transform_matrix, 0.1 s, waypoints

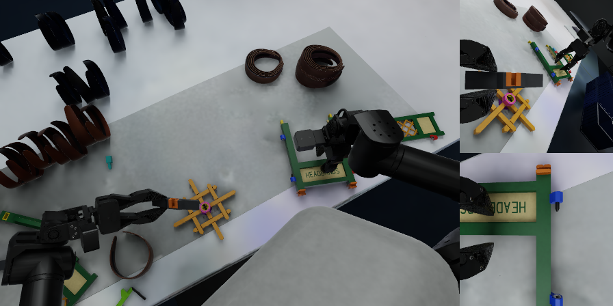R 314 -382 36, 0 0 -100, 95 -31 0, 41. L 387 114 128, -12 -89 -44, -75 37 -54, 26. Camera 165 21 872, 34 -17 -93, -44 -90 0
right matrix: 0.308 0.951 -0.001 0.314 0.951 -0.308 -0.002 -0.382 -0.002 0.000 -1.000 0.036; gripper: 0.041
left matrix: -0.646 -0.755 -0.117 0.387 -0.266 0.366 -0.892 0.114 0.716 -0.545 -0.437 0.128; gripper: 0.026

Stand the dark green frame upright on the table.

right matrix: 0.312 0.950 0.001 0.313 0.950 -0.312 -0.002 -0.382 -0.001 0.002 -1.000 0.034; gripper: 0.000
left matrix: -0.644 -0.757 -0.115 0.387 -0.265 0.360 -0.894 0.114 0.718 -0.545 -0.432 0.128; gripper: 0.000
